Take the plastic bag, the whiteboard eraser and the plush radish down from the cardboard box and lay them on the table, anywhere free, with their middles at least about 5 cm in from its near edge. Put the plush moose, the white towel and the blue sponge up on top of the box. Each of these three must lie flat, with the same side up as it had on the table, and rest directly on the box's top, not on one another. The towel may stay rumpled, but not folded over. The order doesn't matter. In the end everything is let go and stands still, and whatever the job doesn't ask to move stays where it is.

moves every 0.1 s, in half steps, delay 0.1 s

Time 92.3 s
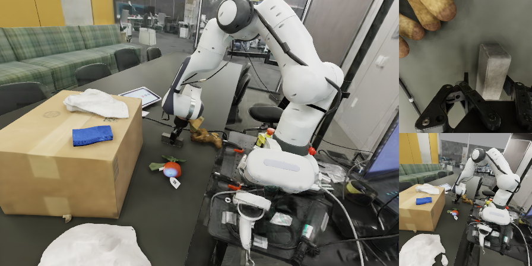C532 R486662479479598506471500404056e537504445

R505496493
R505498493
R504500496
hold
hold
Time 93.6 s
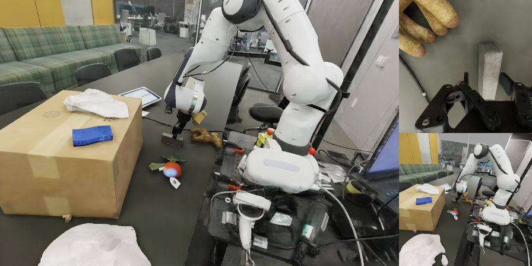C532 R490652480480598508463500407057e540495441

R576428516498544498515
R576442520498544498506
R575456523498542500500
R571466523498540500500
R569476525498538500500
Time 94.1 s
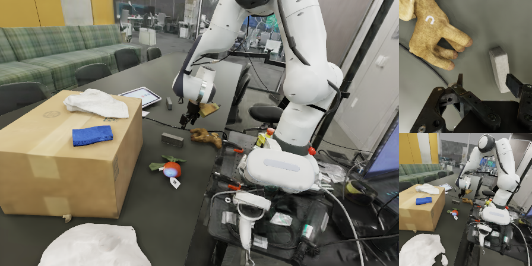C532 R505640485484598513438500421074e546483437

R569484531498538500500
R570492535500538500500
R568498537500538500500
R566506540500538500500
R564512542502538500500
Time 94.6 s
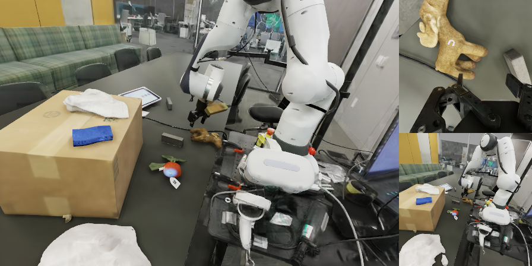C532 R516638489487598514424499435074e549480437

R546512534502528500500
R539518532504526500500
R533524531504524500500
R531528529504524500500
R522528524502518500500
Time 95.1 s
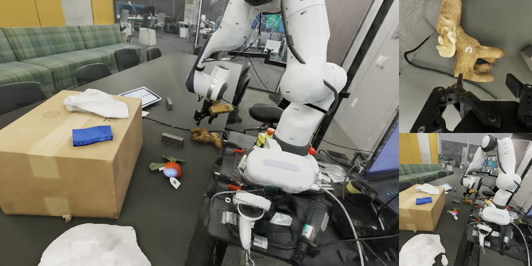C532 R525639494489598516415499448074e552480440

R517530524502518500500
R509530525504516500500
R505530528504516502500
R503532528504514502500
R505532528504516502500
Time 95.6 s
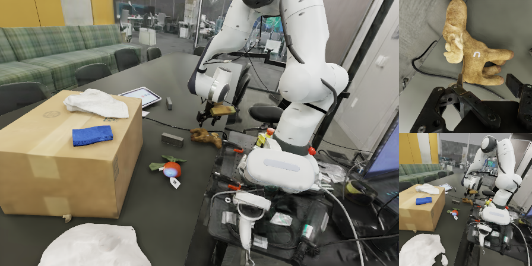C532 R529641495491598516411499454074e554482443

R505532530504516500500
R503530528504514500500
R496526524504510500500
R496522524504508500500
R496518522504506500500
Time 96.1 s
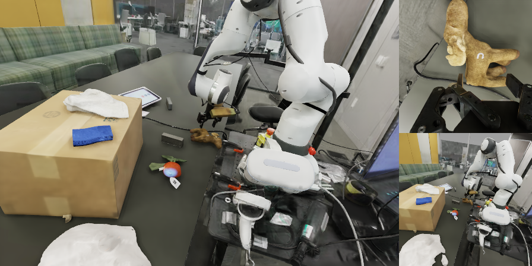C532 R530644496491598517409499459074e554485446

R498516522504506500500
R498516522504506500500
R498516520504506500500
R500516518
R499514512
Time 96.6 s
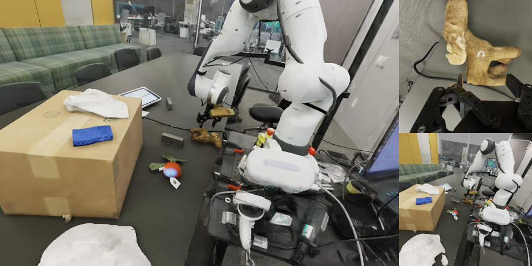C532 R530644497492598518408499460074e554486446

R499508508
R498502502
R496496500
R498494498
R498494496
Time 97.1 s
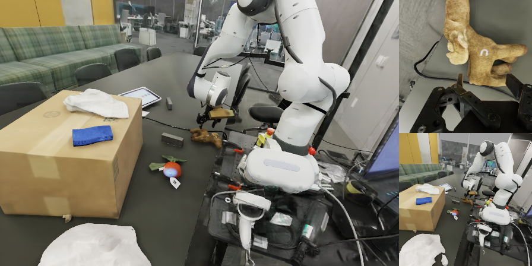C532 R530646499492598519408500462074e553488448

R500494496
R500494496
R502494498
R502494498
R502494498
R502494498
R502496496
R502496496
R502498496
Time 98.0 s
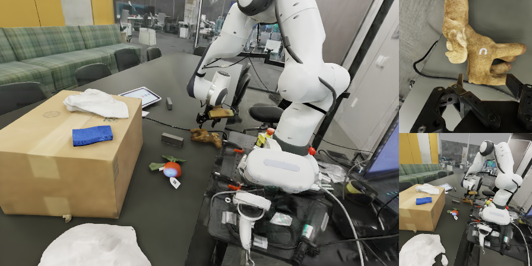C532 R530646499492598519408500462074e553488448

R502498496
hold
hold
hold
hold
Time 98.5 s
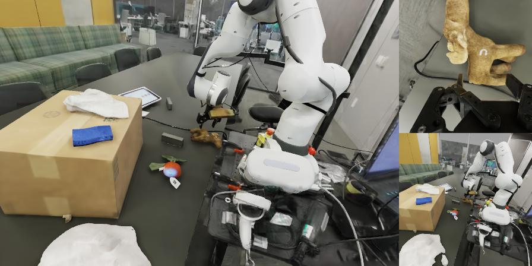C532 R530646499492598519408500461074e554487448

hold
R500520502
R501538506
R501554510
R501566514
R500562518
R496562519
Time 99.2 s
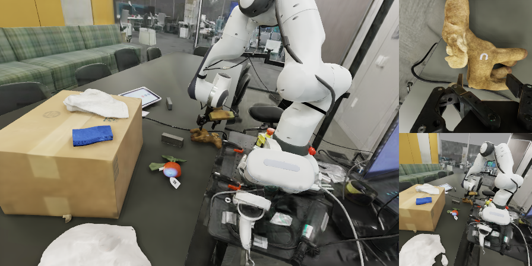C532 R531650498491598517408499460074e555490451

R494556521
R492550519
R494544519
R494542519
R496540519
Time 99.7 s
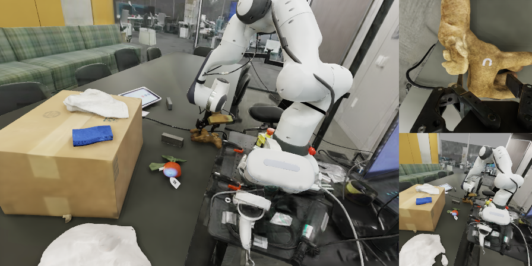C532 R530655499491598517408499460074e556496455

R498542516
R497542514
R499538512
R499532512
R499528512504504500460
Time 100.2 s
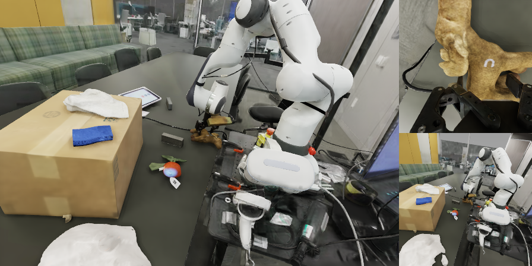C532 R530658500491598517408499460074e556498457

R499524512504504500460
R499522512504504500460
R499522510502502498460
R499522508502502498460
R501520506502502498460
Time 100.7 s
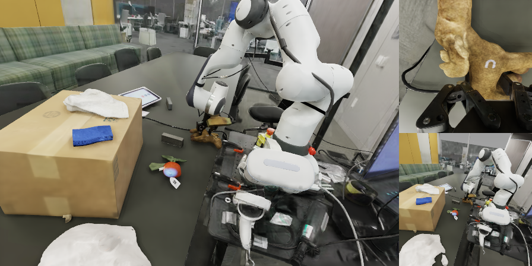C532 R530659500491598518408499461052e556500458

R502516504502502498460
R502514502
R502514502
R502512500
R504512500
R504512500
R504512500
R504512500
R504512500
R504512500
R504512500
R504512500
R504512500
R504486500
R504460500
R491436493500496498490
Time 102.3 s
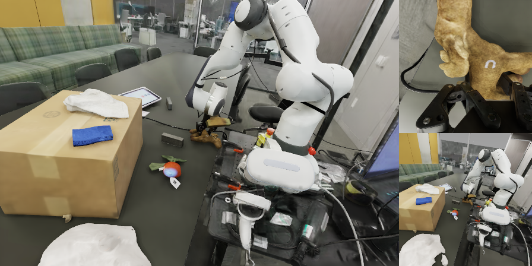C532 R529659502491598519408499462052e555499457

R480412482498490498490
R462390464498486498490
R447370449498482498490
R440360440496482500490
R437356432496482500490
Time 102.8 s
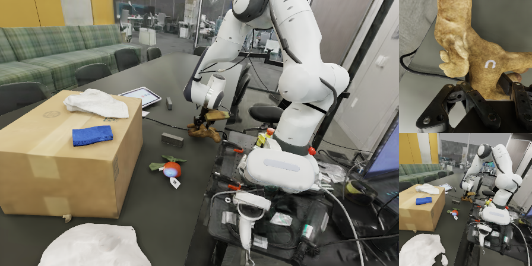C532 R523649501491598520411501455052e550491448

R441358430496482500490
R444364427496482500490
R448372427494482501490
R450378427494482501490
R452382426492484501490
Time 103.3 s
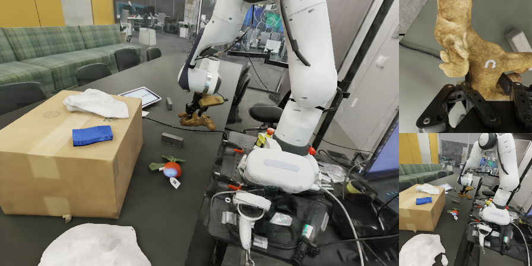C532 R508626493489597520418503442052e545475423

R452386424492484503490
R452388422492484503490
R452392422492484503490
R452394420490484503490
R452398418490484503490
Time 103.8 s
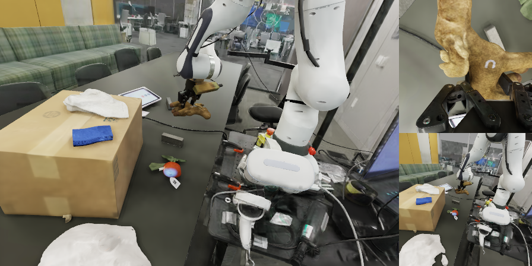C532 R496608486487597519426504433052e551466409

R454400418490484503490
R456404418490486503490
R458408418488486501490
R458410418488486501490
R456412422488484501490
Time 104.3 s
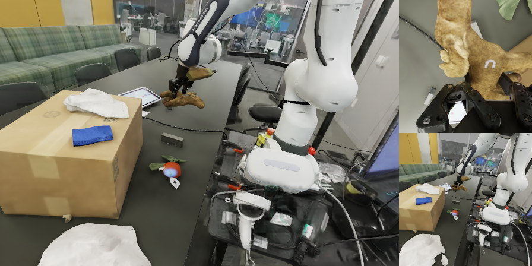C532 R486594477485597518433504426052e560460404

R454412424490484501490
R454416426490486501490
R454418426490486499490
R456424424492486499490
R456428422492486499490
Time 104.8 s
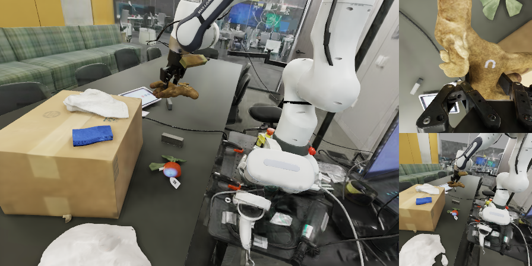C532 R475581467483597515441502419052e570456403

R458434420492486499490
R460440418492486499490
R459446414494486497490
R459450410494484497490
R458452406494484497490
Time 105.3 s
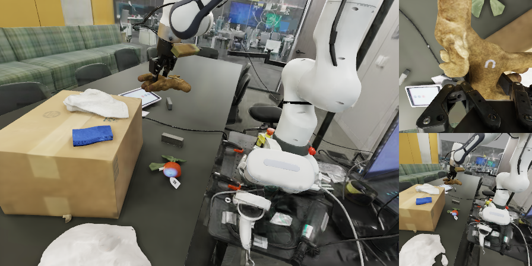C532 R465571456481597513449501414052e573455402

R470462423494488497490
R470468421494488497490
R468474419494488497490
R461478409494486497490
R470482425493490495490
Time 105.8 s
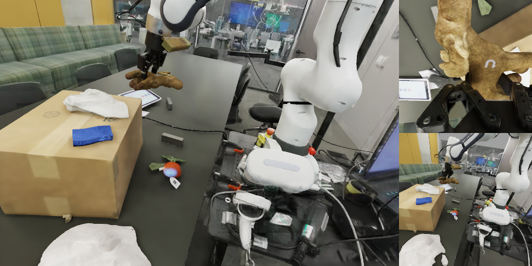C532 R456566443479597511457501410052e572455400

R464490423493490495490
R458496424493490495490
R447498415493488495490
R459500428493490495490
R457500434493490495490
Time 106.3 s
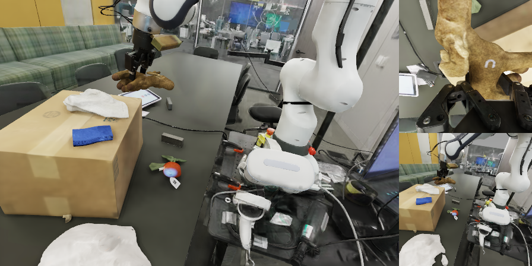C532 R447565430479597510464501407052e567456397

R458498438493488495490
R447496433493486495490
R436494424493484495490
R430496419493482495490
R445496435495486494490
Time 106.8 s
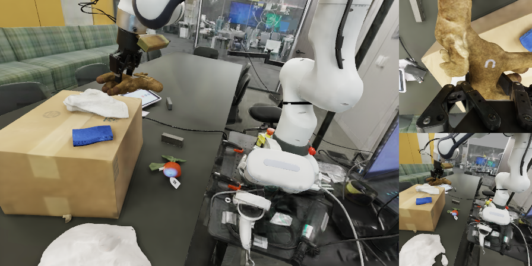C532 R438565421478597508470501405052e561458394

R442496440495486494490
R437494438495484494490
R429492433493482495490
R444492441494484497490
R438494442494484497490
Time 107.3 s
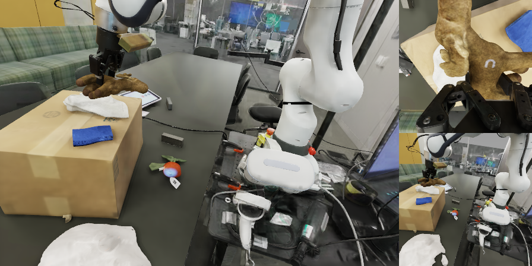C532 R425566410478597507478502402052e551463389

R434496442493484495490
R425494437493482495490
R438494448493486495490
R435498448493486495490
R430502447493484495490
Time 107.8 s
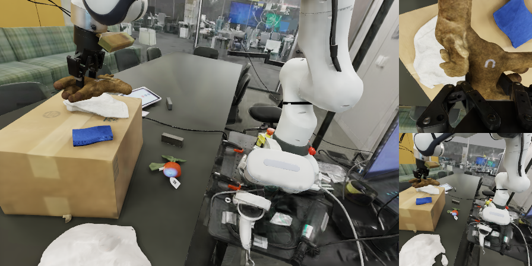C532 R414567402478597505485502401052e542469386

R420504442494482497490
R437500450494484497490
R435510450494484497490
R433516448494482497490
R424522443494480497490
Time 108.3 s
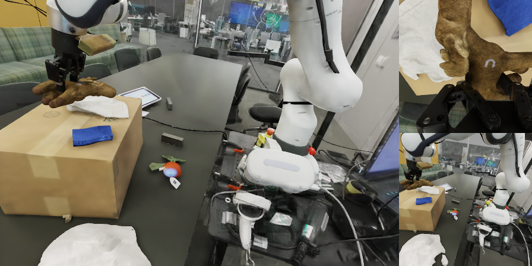C532 R404570396478597504492502400052e534477384

R437514452494484497490
R443522455494486497490
R448526459494486497490
R456544460494482497490
R462554464494480497490
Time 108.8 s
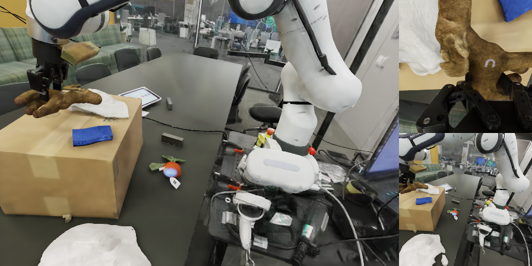C532 R394577391478598503499503400052e525487383

R469558467494482497490
R473550469492484499490
R477526472492488501490
R481514474492490501490
R488508477492492501490
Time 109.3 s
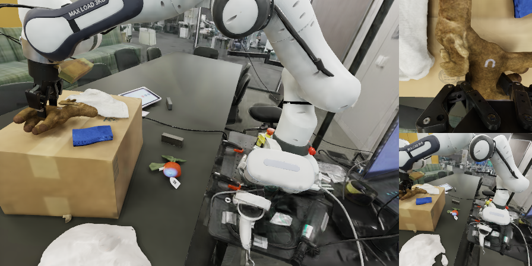C532 R390590389480598501506503400052e519497384

R490506477492492503490
R492502477492492503490
R494500477494494503490
R496502478494494501490
R498508478494494501490
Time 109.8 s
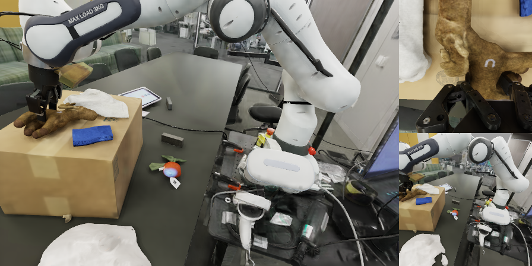C532 R389593389480598501508502400052e519499384

R498512478494494501490
R498514478494494501490
R500512478494496501490
R500510478494496501490
R500508478494496501522
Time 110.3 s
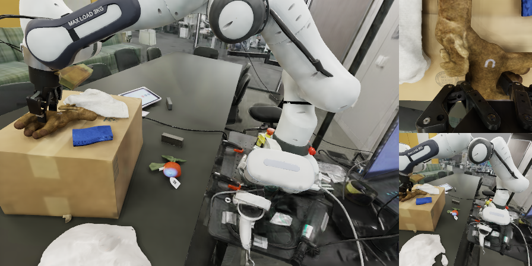C532 R389594389480598501508502400052e518499384

R500508478494496501522
R500508478494496501522
R502506478494496501516
R500500482494496501506
R501490488
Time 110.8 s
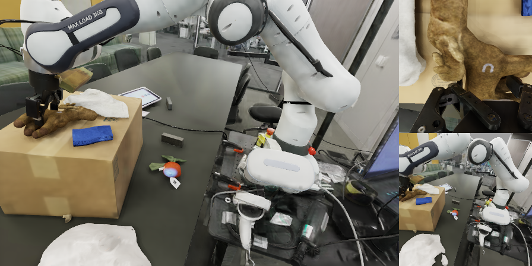C532 R389596387479598499509501400074e518500384

R501488490
R501490494
R502490496
R502490498
R502490500
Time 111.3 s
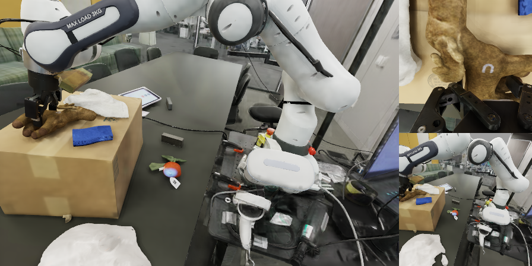C532 R389596386479598497510499400074e518500384

R504492500
R504494500
R506498501
R506502501
R506502501
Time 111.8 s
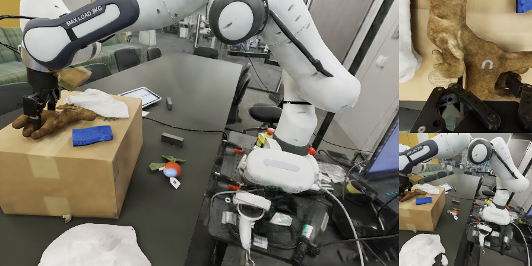C532 R388595386479598497510499400074e518500384

R506502501
R504502502
R504502502
hold
hold
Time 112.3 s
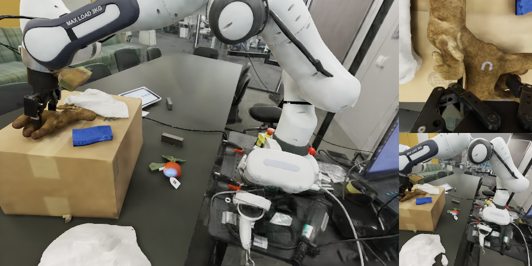C532 R389595386479598497510499400074e518499384

hold
R508472503
R512446503
R524410504
R535384507
R549372507
R561372510
R573386509
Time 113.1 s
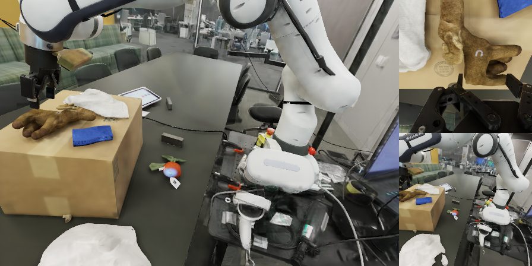C532 R393575385479598495510497401074e525489384

R579400510
R575422509
R569436509
R549462509
R531482509506502499500
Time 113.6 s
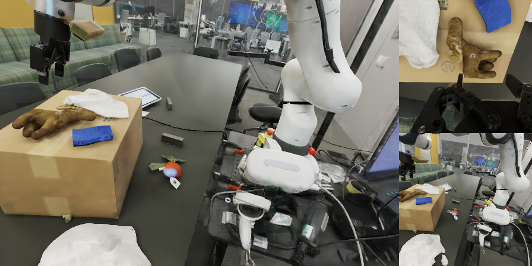C532 R404559386479598495511497401074e535476385

R515498509506502499500
R505504510506502499500
R499504508506502501500
R495500509506502501500
R495498507504504502500
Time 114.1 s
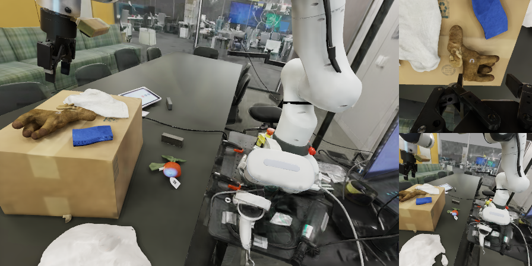C532 R407559386481598495511498401074e538473385

R492498505
R492498503
R492498503
R494498501
R494498501
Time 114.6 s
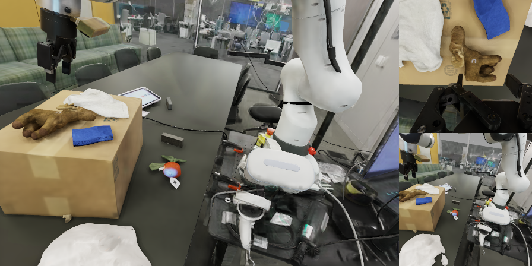C532 R407559387480598497510499400074e538473385

R496500498
R496500498
hold
hold
hold
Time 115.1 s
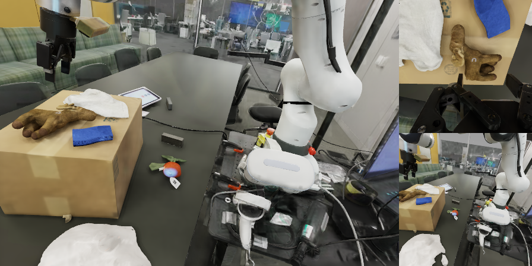C532 R406559387480598497510499400074e538473385

hold
hold
hold
hold
hold
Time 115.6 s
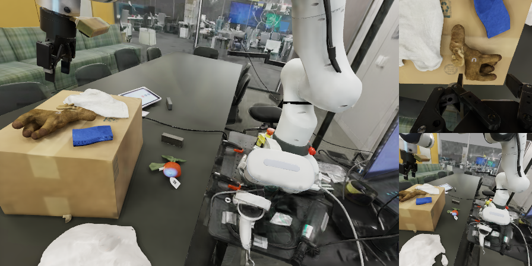C532 R406559387480598497510499400074e538473385

hold
hold
hold
hold
hold
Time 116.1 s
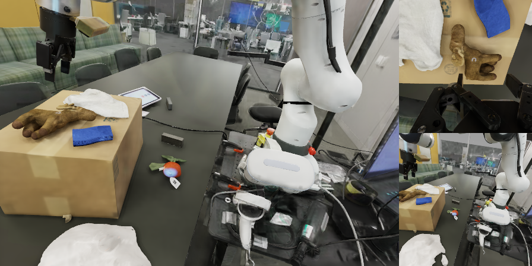C532 R406559387480598497510499400074e538473385

done
